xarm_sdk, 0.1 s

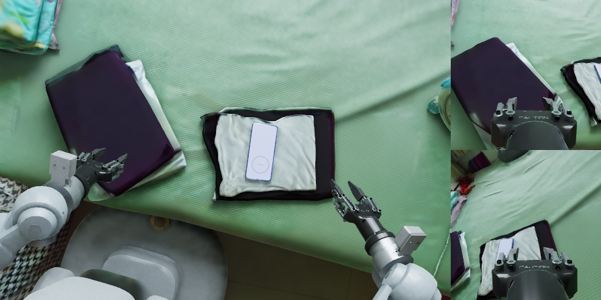R 413 -444 180, 58 43 -69, 16 -89 -42, 55. L 329 110 172, 46 -11 -88, 1 -99 13, 55. Camera 371 -163 1208, 4 1 -100, 28 -96 0
right.set_servo_cartesian([412.8, -443.9, 180.3, -148.5, -35.7, -9.4])
right.set_gripper_position(461)
left.set_servo_cartesian([329.2, 110.3, 171.7, 171.5, -26.9, 4.4])
left.set_gripper_position(467)

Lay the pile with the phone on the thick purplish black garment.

right.set_servo_cartesian([422.8, -444.0, 154.7, -150.8, -28.2, -5.3])
right.set_gripper_position(337)
left.set_servo_cartesian([339.1, 62.7, 163.2, 171.7, -19.3, 6.8])
left.set_gripper_position(336)
